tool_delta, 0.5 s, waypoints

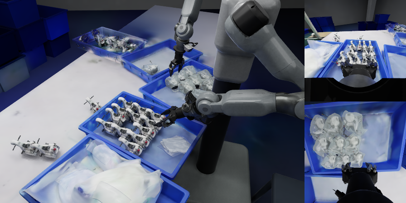R 158 803 1318, -10 99 10, -73 0 -68, 78. L 37 773 838, -72 61 32, 42 1 91, 89. Camera 923, 1 62 79, 100 -1 0

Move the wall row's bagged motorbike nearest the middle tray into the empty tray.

R515502587499501496499
